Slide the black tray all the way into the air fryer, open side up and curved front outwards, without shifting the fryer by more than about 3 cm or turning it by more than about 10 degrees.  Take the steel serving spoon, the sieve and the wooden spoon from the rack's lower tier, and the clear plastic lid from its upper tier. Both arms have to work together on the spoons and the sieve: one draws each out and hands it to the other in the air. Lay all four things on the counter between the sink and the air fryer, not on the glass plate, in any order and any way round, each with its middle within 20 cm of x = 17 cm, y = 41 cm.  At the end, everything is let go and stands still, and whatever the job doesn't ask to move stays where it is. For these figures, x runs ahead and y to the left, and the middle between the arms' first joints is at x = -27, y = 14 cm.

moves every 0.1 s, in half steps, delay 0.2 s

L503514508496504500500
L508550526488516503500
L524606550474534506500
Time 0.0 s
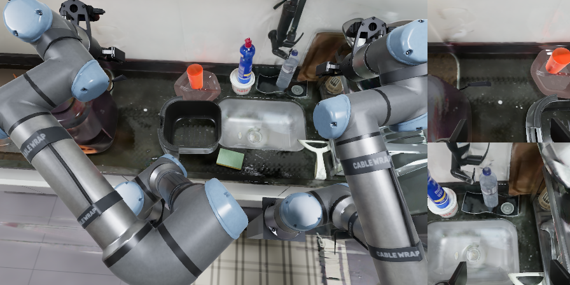C566 R590648370504587549600500493088 L418644382501587550600502496087

L547674575461554509500
L582736588449572514500
L575700571457560513500
L605732565453570517500
L628750547451576521500
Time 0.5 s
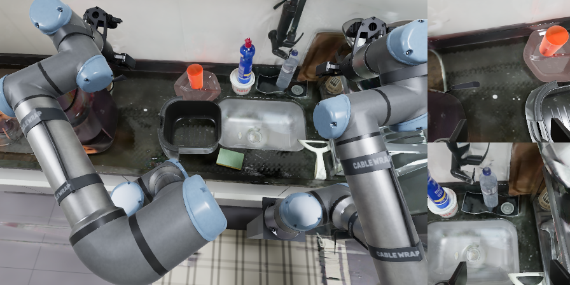C566 R590648370504587549600500493088 L424666391507594533596502472087

L606702531461562519500
L619712516459566521500
L614696500463560521500
L598664491471552518500
L569618489479538514500
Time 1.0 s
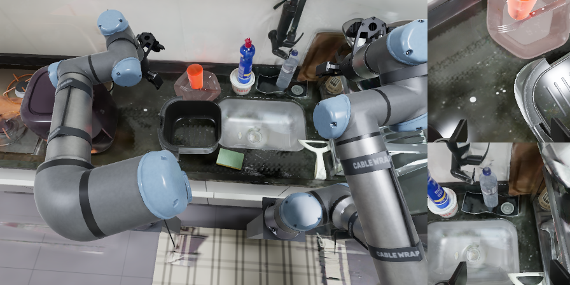C566 R590648370504587549600500493088 L439695397506599511582502443087

L541572491489524509500
L522540494494512506500
L510520497496506504500
L504510500
L502504500
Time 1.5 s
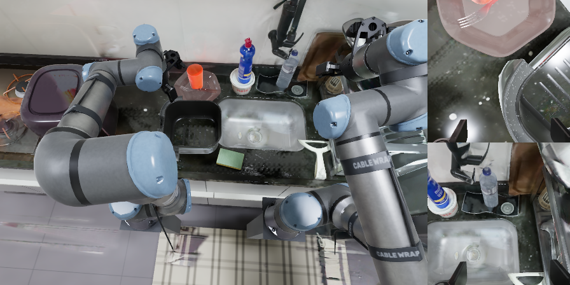C566 R590648370504587549600500493088 L449712396501600500570500429087

hold
hold
hold
hold
hold
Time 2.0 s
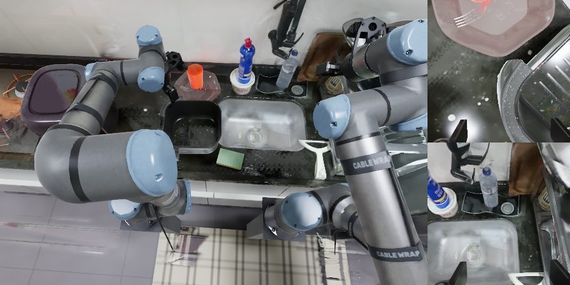C566 R590648370504587549600500493088 L450713396499600500570500428087

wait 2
L500532500
L500592500
L502624496
L502610496
L502580494
L502546496
L502524496
L502512498
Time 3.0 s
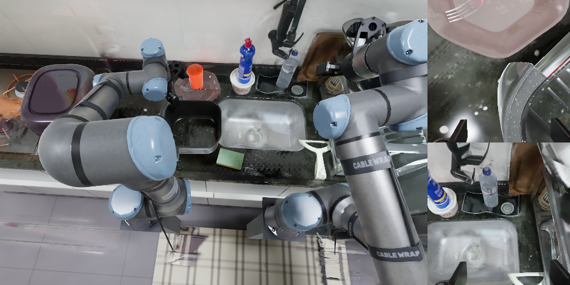C566 R590648370504587549600500493088 L450727396499600500570500428087

L502508498
L502504498
hold
hold
hold
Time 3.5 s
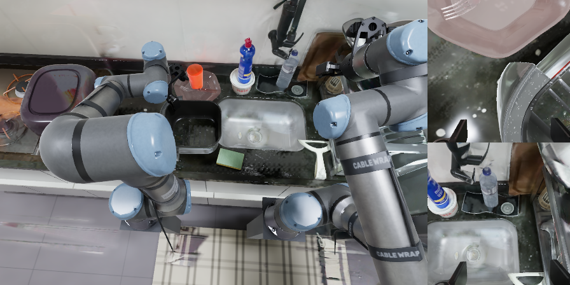C566 R590648370504587549600500493088 L450729396499600500570500429087

hold
L502498500500500498460
L502498500500500498460
L502498500500500498460
hold
L498498502502500500460
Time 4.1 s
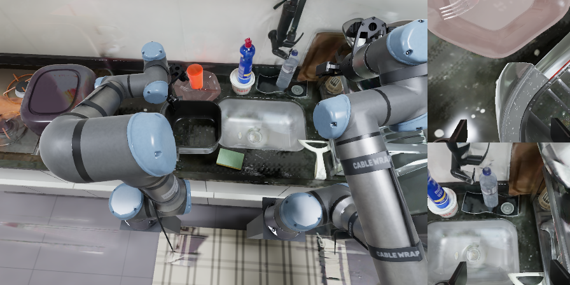C566 R590648370504587549600500493088 L450729396500600499570500429084

L498500502502500500460
L498500502502500502460
L498502500500500500460
L500502500500500500460
L500502498500500500465
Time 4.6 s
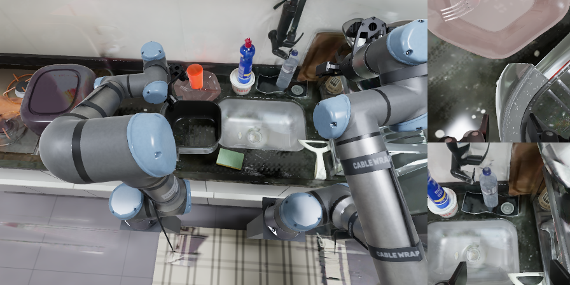C566 R590648370504587549600500493088 L450728396500600500570500428034

L500502498500500500468
L500502498500500500468
L500502498498500500468
hold
hold
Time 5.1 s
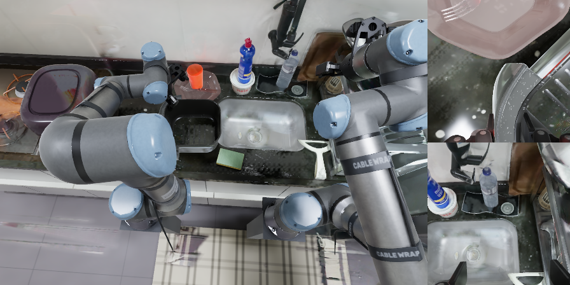C566 R590648370504587549600500493088 L450728396500600501570500428032

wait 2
L487458487
L476416474
L453380461500496500490
L435356455500490500490
L418350448500486500490
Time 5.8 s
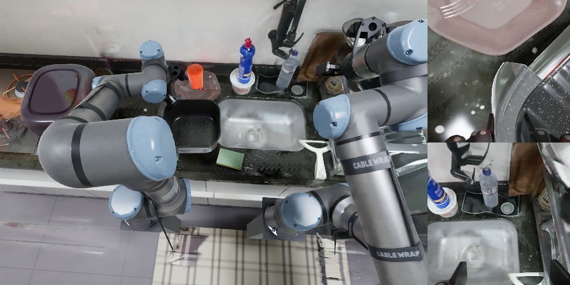C566 R590648370504587549600500493088 L448723394500600499570499429032

L433384459500486500490
L425384455500484500490
L419384454500482500490
L408374448500480500490
L400364443500478500490
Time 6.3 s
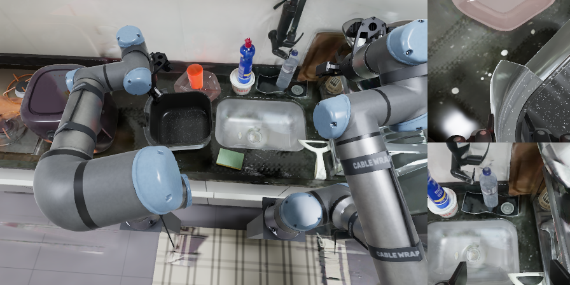C566 R590648370504587549600500493088 L437704387501600499575499434032

L397358437500474500490
L420390452500480500490
L420390446498478500490
L420390442498476498490
L411380430498470498490
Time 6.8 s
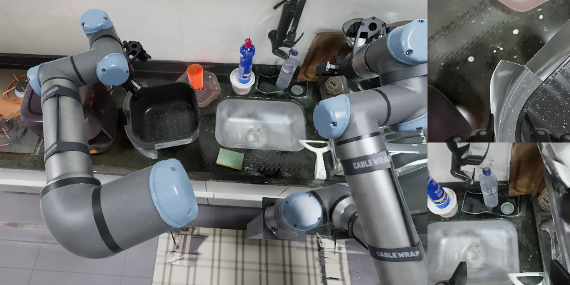C566 R590648370504587549600500493088 L423685379501600499582499443032

L404372421498464498490
L427400435498470498490
L427400429498468498490
L424398423498464498490
L418390412498458498490
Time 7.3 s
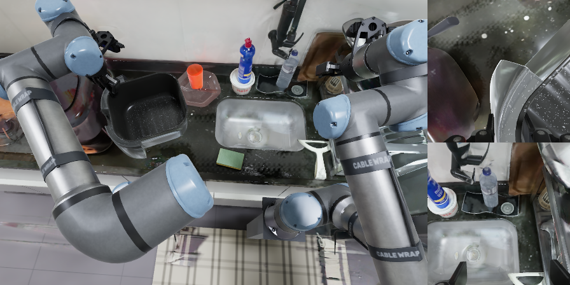C566 R590648370504587549600500493088 L410669369502600498590497456032

L413384400498452498490
L410382390498446498490
L434408412498458500490
L433410408498456500490
L455436435498470500490
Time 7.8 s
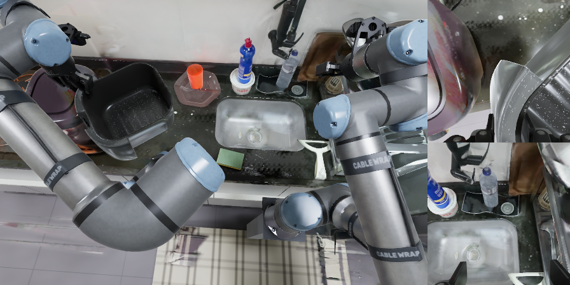C566 R590648370504587549600500493088 L399655357503600498597496476032

L469454452498478500490
L482472471500488500490
L491484485500494500490
L495492492
L498494496
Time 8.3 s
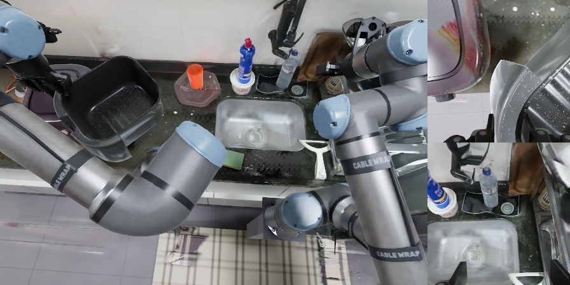C566 R590648370504587549600500493088 L392646348504600498600496491032

L500496498
hold
hold
hold
hold
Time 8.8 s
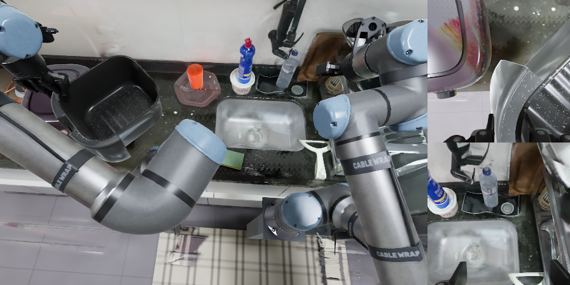C566 R590648370504587549600500493088 L392645347504600498600496492032

hold
L493500492500496500490
L485500483500492500490
L476500474498490500490
L472500466498486498490
L469500464498486498490
L467500460498486498490
L467500460498484498490
L469498462498486500490
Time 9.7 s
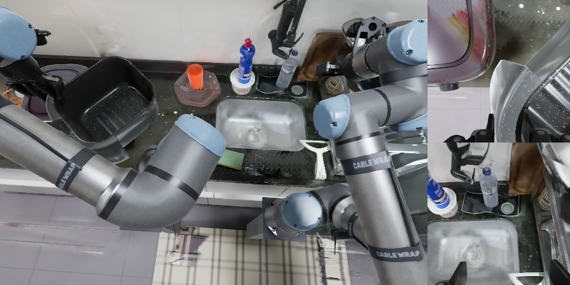C566 R590648370504587549600500493088 L388645343505600498600495498032

L469498462498486500490
L469498462498486500490
L467498462500486500490
L467498462500484500490
L467498460500484500490
